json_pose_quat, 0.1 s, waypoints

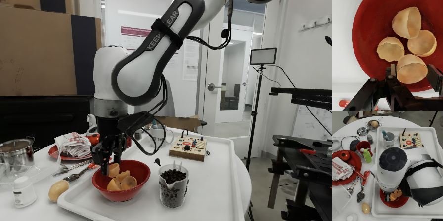R 674 145 69, 4 1 -100, -6 100 1, 44. Camera 350 484 336, 39 -90 -19, -91 -41 2
{"arm": {"position": [0.674, 0.145, 0.069], "rotation": [0.019, -0.030, 0.999, 0.005], "gripper": 0.044}}

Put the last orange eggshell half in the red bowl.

{"arm": {"position": [0.672, 0.143, 0.071], "rotation": [0.021, -0.030, 0.999, 0.002], "gripper": 0.004}}
